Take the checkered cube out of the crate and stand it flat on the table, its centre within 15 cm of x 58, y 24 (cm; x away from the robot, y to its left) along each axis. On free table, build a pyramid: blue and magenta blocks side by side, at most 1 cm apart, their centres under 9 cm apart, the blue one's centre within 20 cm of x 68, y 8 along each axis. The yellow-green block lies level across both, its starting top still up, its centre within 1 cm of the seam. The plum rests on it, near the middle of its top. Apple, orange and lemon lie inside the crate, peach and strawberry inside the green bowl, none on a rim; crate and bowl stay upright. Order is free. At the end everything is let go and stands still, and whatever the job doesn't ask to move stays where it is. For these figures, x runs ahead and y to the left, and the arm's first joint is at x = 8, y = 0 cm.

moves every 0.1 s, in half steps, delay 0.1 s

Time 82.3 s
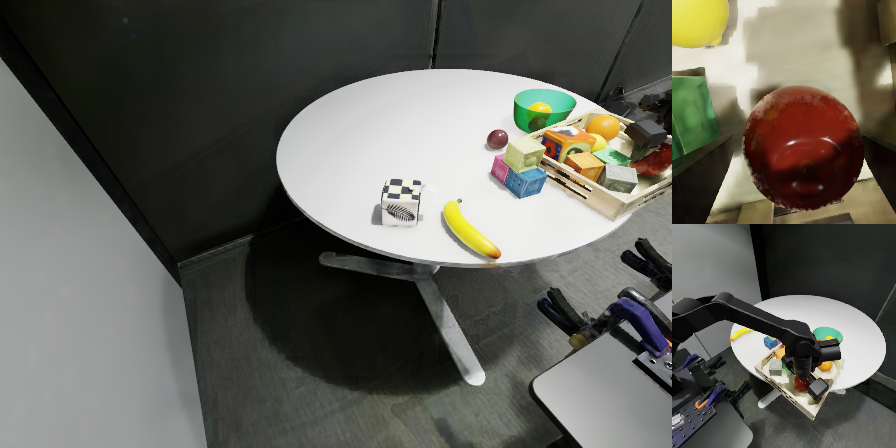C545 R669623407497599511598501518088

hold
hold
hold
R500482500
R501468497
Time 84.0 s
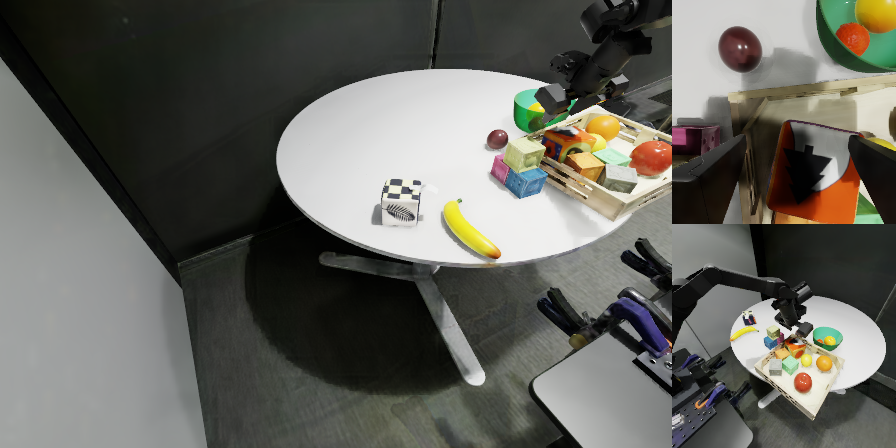C545 R615605430488592538594499533069

R414542557512492508500
R435548551507496506500
R464540536
R482532524
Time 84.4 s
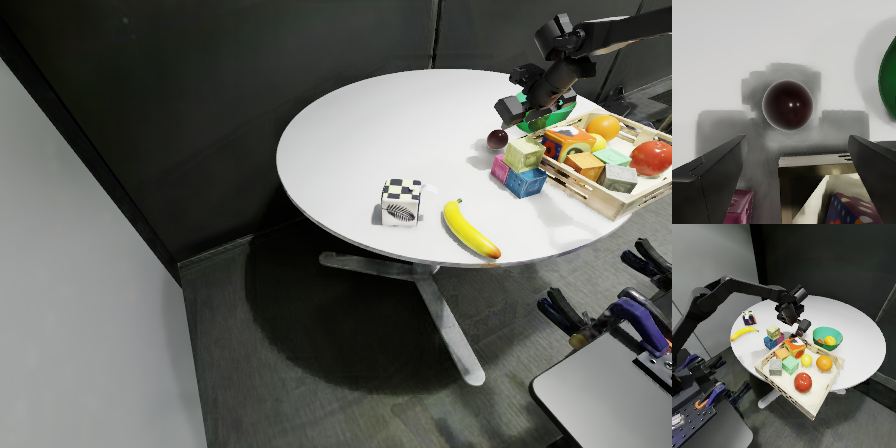C545 R601615439482589542593501537068

R496514511
R500504504
hold
hold
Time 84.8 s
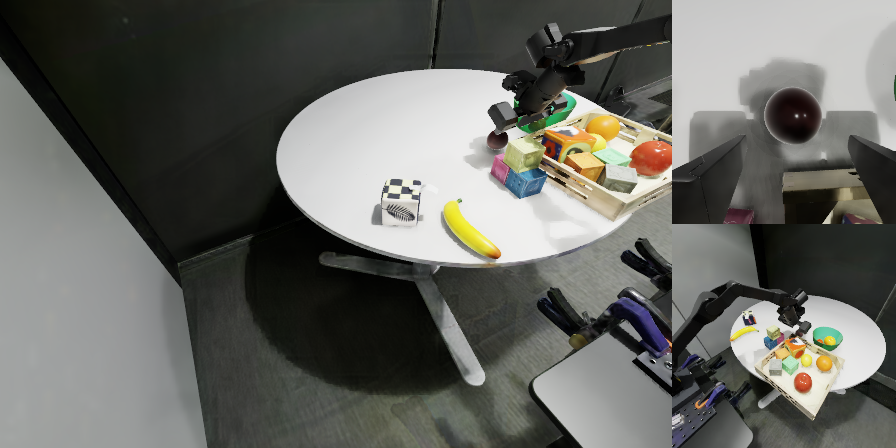C545 R601617440482589542593501537068

R498514510
R494528516
R491540524503500501500
R490546526
R490538522
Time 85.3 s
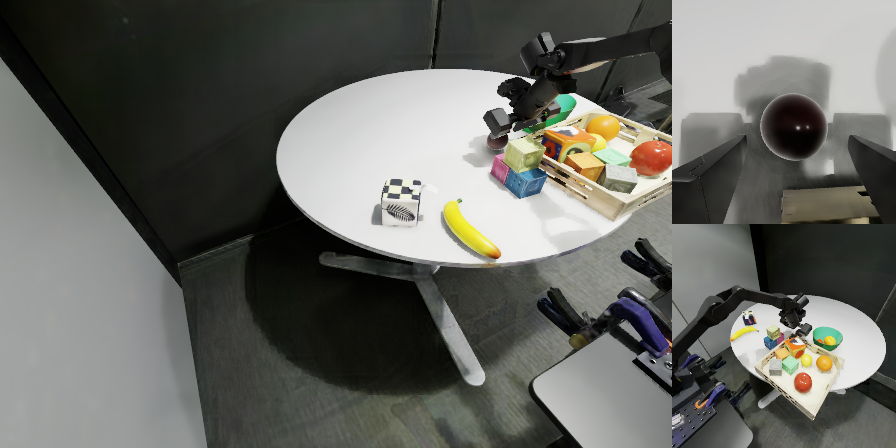C545 R599624444482589543593501537068

R493526514
R496512506500500500460
R499504503500500500460
R501500502500500500460
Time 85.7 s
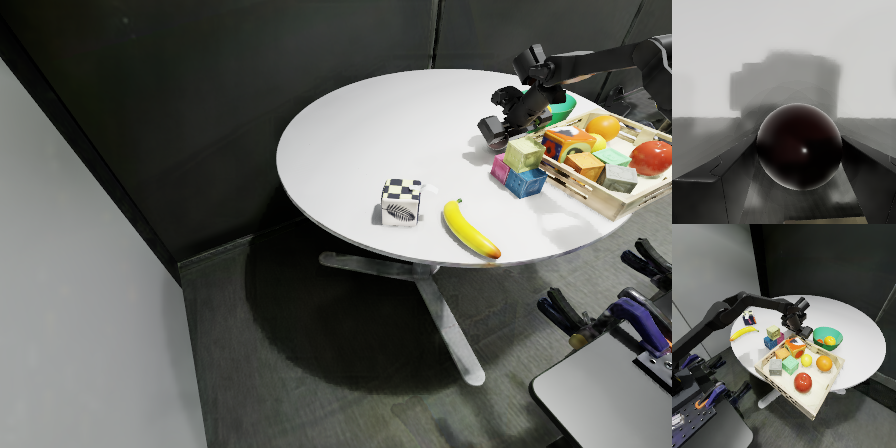C545 R598628446482589543593501537051

R499498503502500499460
R498498501500500500460
R500500500500500500460
hold
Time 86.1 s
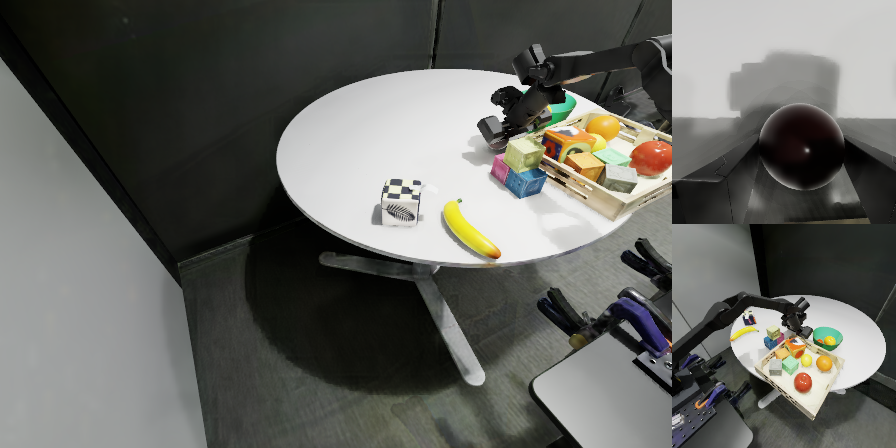C545 R598628446482589543593501537049

hold
hold
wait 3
R499484498
R499468498
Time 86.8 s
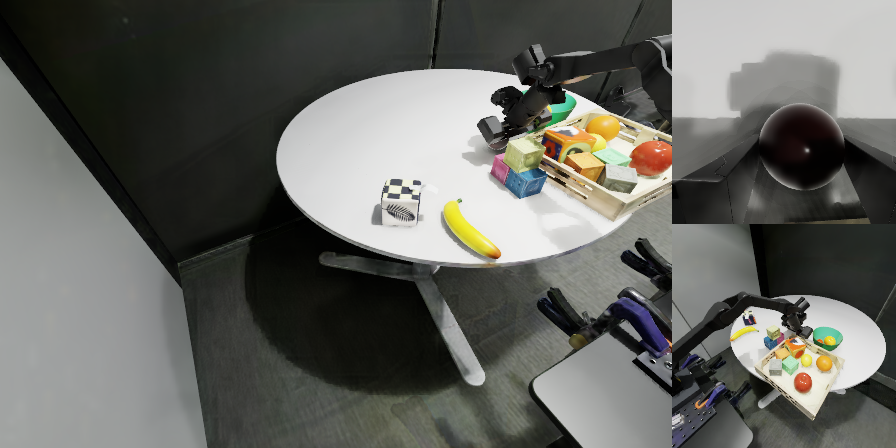C545 R598628446482589542593501537049

R500432485
R501406473
R497402440500504500490
R492408416500506500490
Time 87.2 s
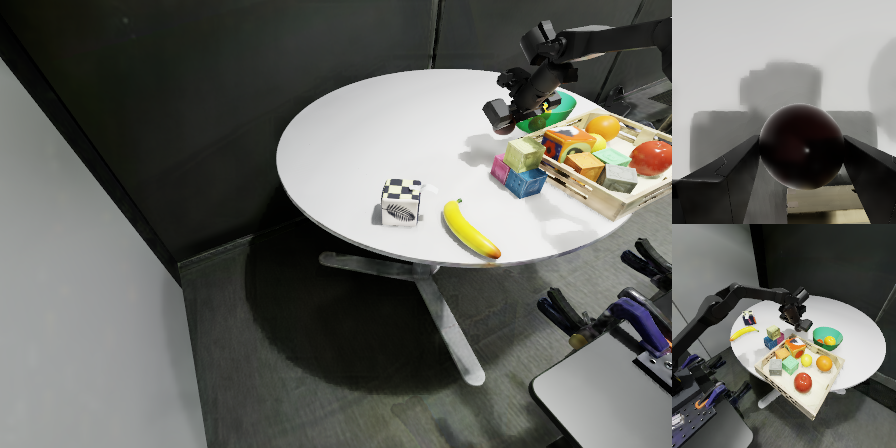C545 R598611440482589543593501537049

R490424397498508501490
R491434390498508501490
R493450389498508501490
R493460393500506500490
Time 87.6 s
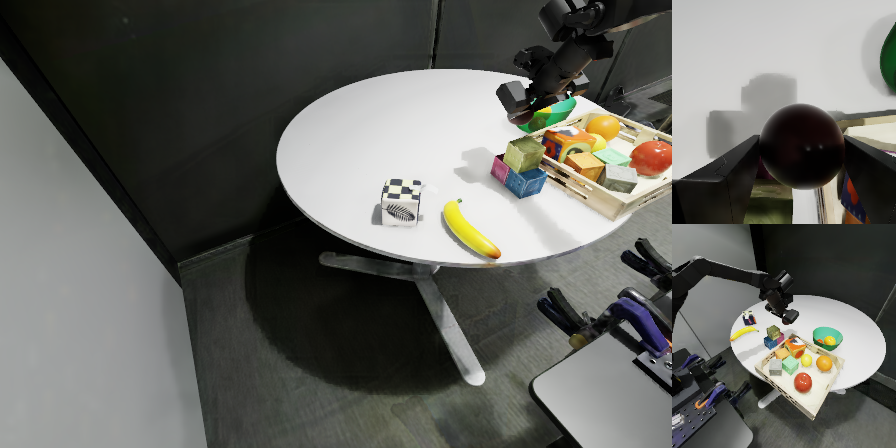C545 R596597422484589543595501532049

R492488416
R493512437
R498528468
R499530489
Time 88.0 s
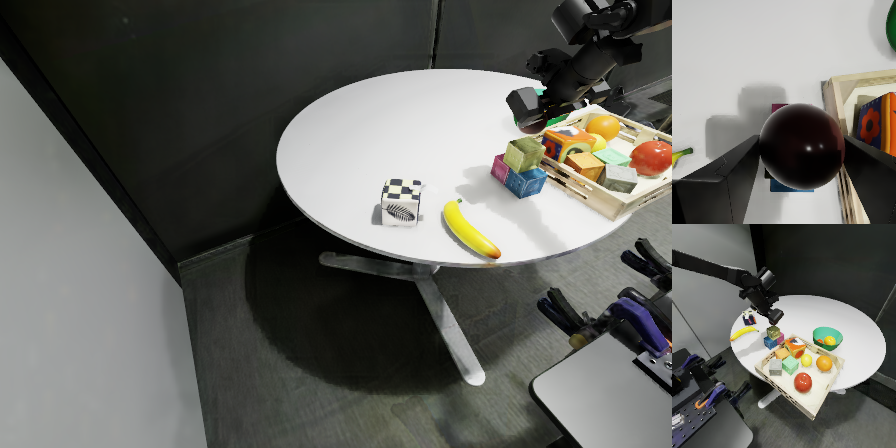C545 R595596406485589543595501531049

R500516500
R500506500
hold
hold
